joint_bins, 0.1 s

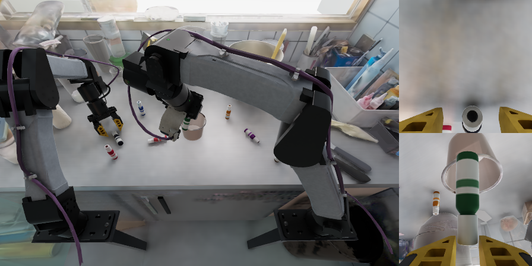R joints 64 130 134 -89 33 -90, 281 22 198, 53 -17 -83, 44 89 10, 15. L joints 7 133 99 -81 13 -27, 340 344 16, -38 -28 -88, 61 -79 -1, 42. Camera -87 -1 546, 62 -1 -79, -1 -100 1

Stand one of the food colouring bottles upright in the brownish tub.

131 127 118 138 139 123 0 128 128 128 128 128 128 113
